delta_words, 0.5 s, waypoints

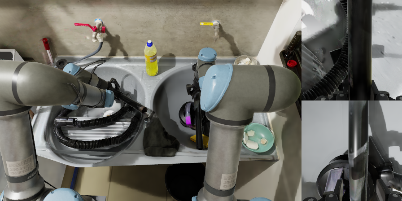R 204 1026 704, 0 100 0, 100 0 -6, 52. L -217 1004 712, 56 82 15, 49 -47 73, 31. Camera 996, -4 83 56, 100 5 0

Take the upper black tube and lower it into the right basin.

R left 111 up 161 near 25 tipaway 3 cw 2 tipleft 6 open 1 L right 0 close 31
